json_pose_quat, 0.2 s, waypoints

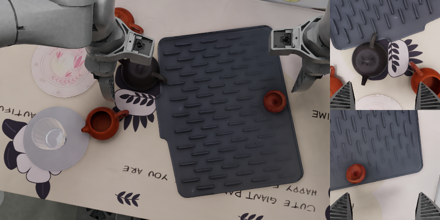R 451 -244 127, 14 -2 -99, 98 14 14, 119. L 365 150 106, -1 -3 -100, -100 4 1, 117. Base. Camera 91 -9 1035, 22 4 -98, 17 -98 0
{"right": {"position": [0.451, -0.244, 0.127], "rotation": [0.061, 0.654, 0.753, 0.037], "gripper": 0.119}, "left": {"position": [0.365, 0.150, 0.106], "rotation": [0.013, 0.693, -0.721, 0.009], "gripper": 0.117}, "base": [0.000, 0.000, 0.000]}

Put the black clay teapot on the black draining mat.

{"right": {"rotation": [0.056, 0.655, 0.752, 0.035]}, "left": {"position": [0.389, 0.132, 0.104], "rotation": [0.022, 0.689, -0.724, 0.020], "gripper": 0.118}, "base": [-0.001, 0.000, 0.001]}
